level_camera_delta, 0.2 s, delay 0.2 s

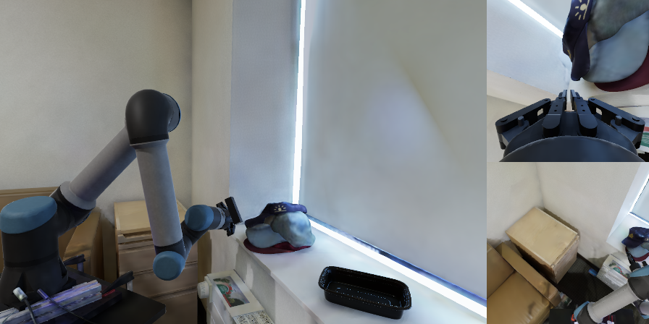R -37 363 1072, 32 31 89, 39 82 -43, 9. Camera 506, 0 13 99, 100 -2 0

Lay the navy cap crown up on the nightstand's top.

R601502472528492489526
